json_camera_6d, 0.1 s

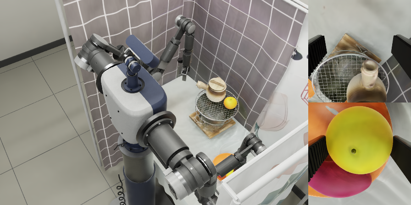R 429 393 1680, -5 68 73, -20 71 -67, 68. L 185 -157 1802, 1 64 76, 31 -73 61, 72. Camera 1582, 0 -65 -76
{"right": {"position": [0.429, 0.393, 1.680], "rotation": [0.979, 0.178, -0.102, -0.200, 0.713, -0.672], "gripper": 0.068}, "left": {"position": [0.185, -0.157, 1.802], "rotation": [-0.950, -0.234, 0.207, 0.312, -0.728, 0.610], "gripper": 0.072}}

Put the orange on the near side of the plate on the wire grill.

{"right": {"position": [0.430, 0.385, 1.672], "rotation": [0.979, 0.174, -0.105, -0.199, 0.715, -0.670], "gripper": 0.063}, "left": {"position": [0.185, -0.157, 1.802], "rotation": [-0.950, -0.234, 0.206, 0.312, -0.728, 0.610], "gripper": 0.074}}
